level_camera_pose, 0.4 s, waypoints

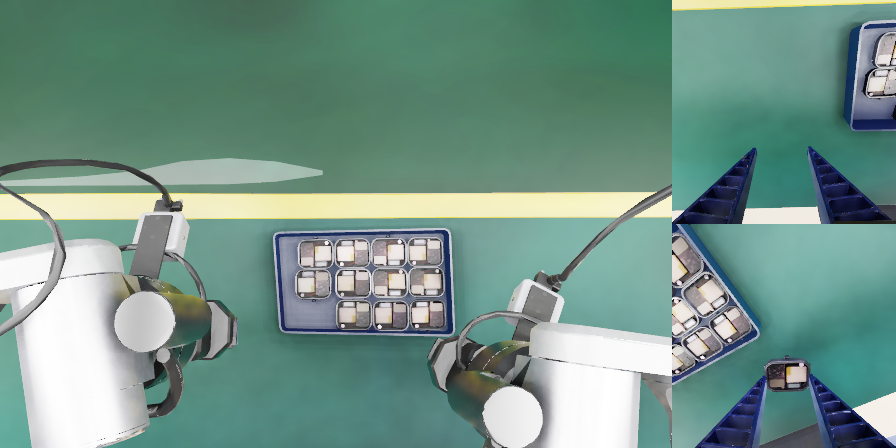R 139 646 -100, -1 100 0, 88 1 -48, 44. L -163 629 -44, 0 100 0, 100 0 0, 53. Camera 709, -1 99 11, 100 1 0
R535661225499600500588501452044 L459657239500600500600500500053

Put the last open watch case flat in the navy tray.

R522662230500600500594500465032 L451656238501600500600499499053
